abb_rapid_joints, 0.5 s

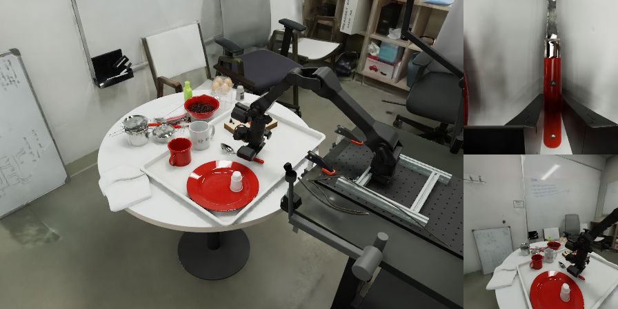R joints 6 149 96 -32 -1 -5, 458 49 19, 8 3 -100, 19 -98 -1, 12. Camera -165 932 915, 49 -60 -63, -77 -64 1
MoveAbsJ [5.7,149.4,96.0,-32.0,-1.1,-5.1], vmax, fine, tool0;
g_MoveTo 11.7;

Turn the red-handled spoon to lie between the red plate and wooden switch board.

MoveAbsJ [5.6,148.0,93.0,-29.7,-0.1,3.4], vmax, fine, tool0;
g_MoveTo 0.0;
